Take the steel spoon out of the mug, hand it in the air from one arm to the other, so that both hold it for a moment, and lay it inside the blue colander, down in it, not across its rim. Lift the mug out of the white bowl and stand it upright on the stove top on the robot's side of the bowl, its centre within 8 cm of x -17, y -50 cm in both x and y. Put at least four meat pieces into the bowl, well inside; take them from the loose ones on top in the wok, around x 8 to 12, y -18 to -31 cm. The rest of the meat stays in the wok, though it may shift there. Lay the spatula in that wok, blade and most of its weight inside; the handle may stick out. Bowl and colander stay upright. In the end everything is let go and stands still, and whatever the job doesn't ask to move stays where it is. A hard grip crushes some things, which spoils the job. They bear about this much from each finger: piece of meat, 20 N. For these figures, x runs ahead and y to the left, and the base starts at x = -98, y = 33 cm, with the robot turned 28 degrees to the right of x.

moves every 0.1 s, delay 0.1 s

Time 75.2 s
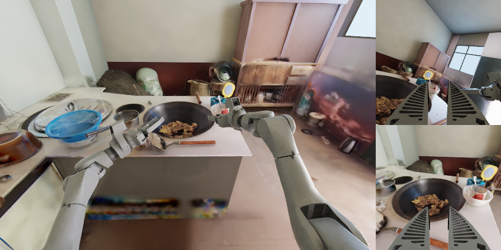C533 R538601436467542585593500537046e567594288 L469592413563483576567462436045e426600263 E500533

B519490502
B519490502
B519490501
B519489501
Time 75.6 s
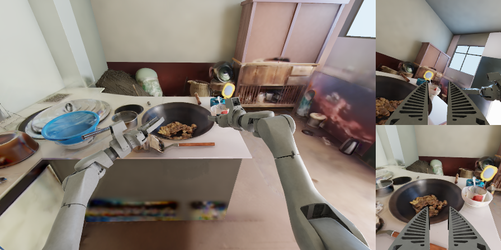C533 R540609432467542585593500537046e570601285 L472600410563483576567462436045e429607260 E500533

B520489501
B520489501
B520489501
B519489501
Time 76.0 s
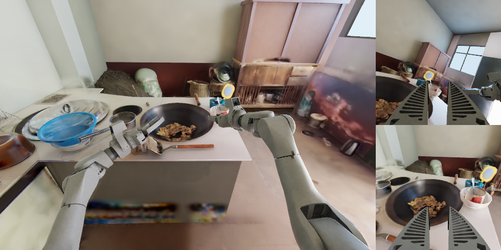C534 R540605433467542585593500536046e569597285 L471596411563483576566462436045e428603261 E500533

B519490501
B519490501
B519490501
B519490502
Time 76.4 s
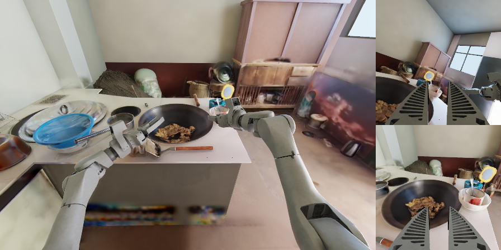C534 R538604431467542585593500536046e566597283 L469596409564483575566462435045e424603260 E500533

B519489502
B519489501
B519489501
B519489501
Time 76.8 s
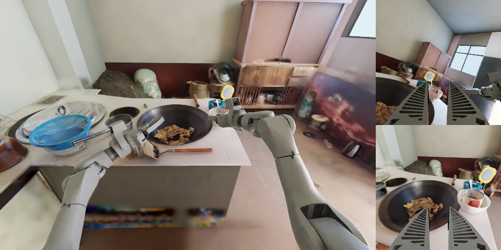C533 R536603433467542585593500536046e564595286 L467594411563483576567462436045e424601261 E500533

B519489501
B519489501
B519490501
B519490501
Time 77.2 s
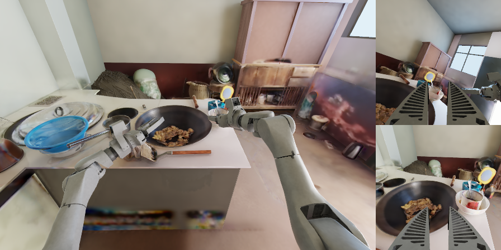C533 R539601435467542585593500536046e566594287 L470593413564483575566462435045e425600263 E500533

B519490501
B519489501
B519489501
B520489502
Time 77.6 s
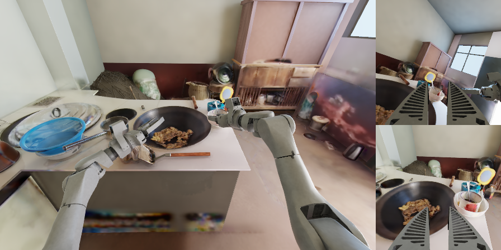C533 R537603434467542585593500536046e566595286 L469594411564483575566462436045e424602262 E500533

B520489502
B520490501
B519490501
B519490501
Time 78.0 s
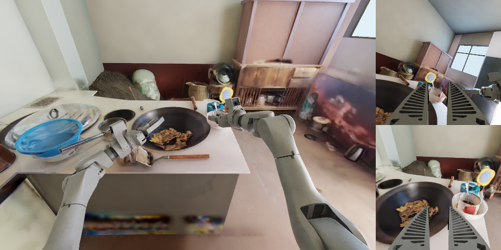C532 R535600438467542585593500536046e563593290 L466591415564483575566462436045e422599266 E500533

B519489501
B519489501
B519489501
B519489501
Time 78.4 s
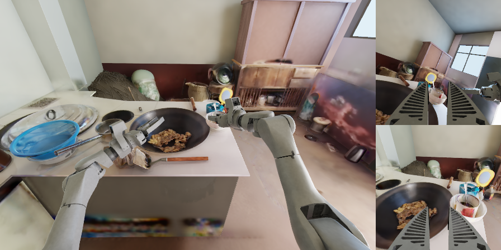C533 R537602434467542585593500537046e566595286 L468594411563483576567462436045e425601261 E500533

B519489501
B519490502
B519490501
B519490501
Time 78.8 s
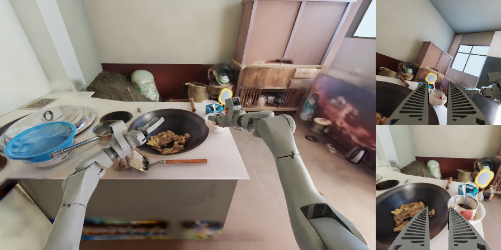C534 R537607435465542584592500538046e569599288 L469598411562483577568462437045e428605261 E500533

B519489501
B519489501
B519489501
B519489502
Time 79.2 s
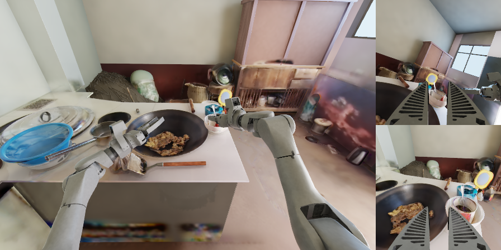C533 R535602431467542585593500536046e563595283 L466594408563483576566462436045e422601259 E500533

B519490502
B519490501
B519490501
B520489501
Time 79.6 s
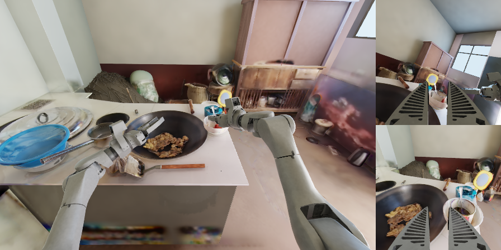C533 R537605433468542585594500535046e564597284 L468596411564483575566462435045e422604262 E500533

B520489501
B520489501
B519489501
B519489501
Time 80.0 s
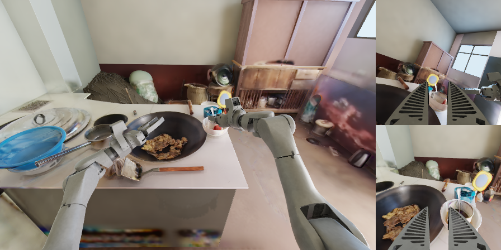C533 R536606431467542585593500537046e565598283 L467597408563483576567462436045e424604258 E500533

B519489501
B519490501
B519490501
B519490501
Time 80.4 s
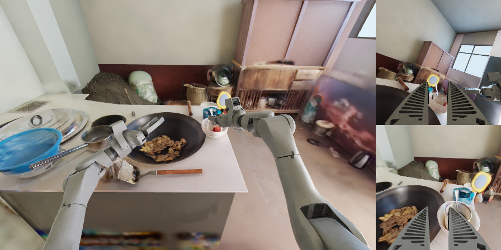C533 R537603433466542584593500537046e567596285 L468594410563483576567462436045e426602260 E500533

B519489502
B519489502
B519489501
B519489501
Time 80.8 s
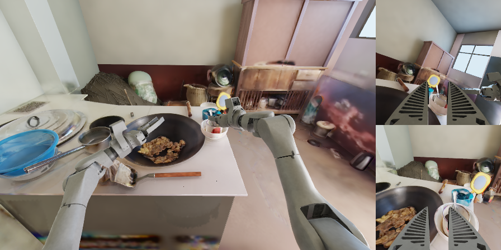C533 R537606433467542585593500536046e565598285 L468597411564483575566462436045e424604262 E500533

B519489501
B519490501
B519490501
B519490501
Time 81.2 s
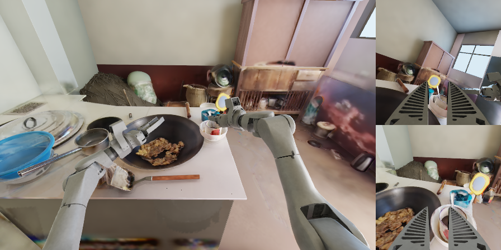C533 R537604434467542585593500536046e566596286 L469595412563483575566462436045e425602262 E500533

B519489501
B519489501
B520489502
B520489502
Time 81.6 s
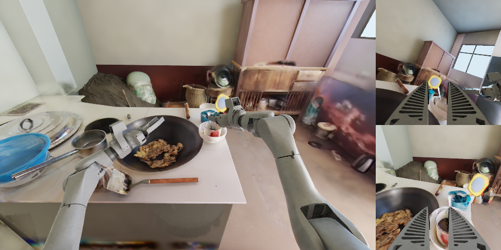C533 R538603435468542585593500536046e566596287 L469594413564483575566462435045e425602264 E500533

B520490501
B519490501
B519490501
B519489501
